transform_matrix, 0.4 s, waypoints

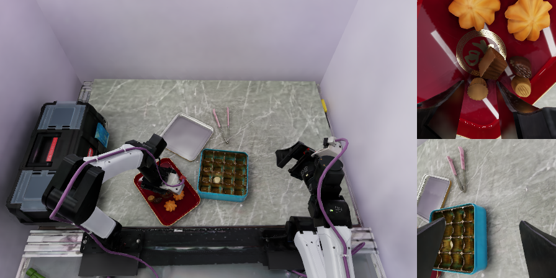R 221 -280 216, 92 6 -38, -14 -86 -49, 89. L 199 168 24, -14 -32 -94, -92 39 0, 41. Camera -172 13 979, 52 -3 -86, -1 -100 3
right matrix: 0.361 -0.143 0.921 0.221 -0.504 -0.861 0.063 -0.280 0.785 -0.487 -0.383 0.216; gripper: 0.089
left matrix: -0.366 -0.920 -0.141 0.199 -0.862 0.393 -0.322 0.168 0.351 0.004 -0.936 0.024; gripper: 0.041

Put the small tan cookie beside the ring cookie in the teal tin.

right matrix: 0.361 -0.143 0.921 0.221 -0.504 -0.861 0.064 -0.280 0.784 -0.488 -0.383 0.216
left matrix: -0.369 -0.920 -0.134 0.201 -0.864 0.393 -0.314 0.168 0.341 0.000 -0.940 0.025; gripper: 0.035
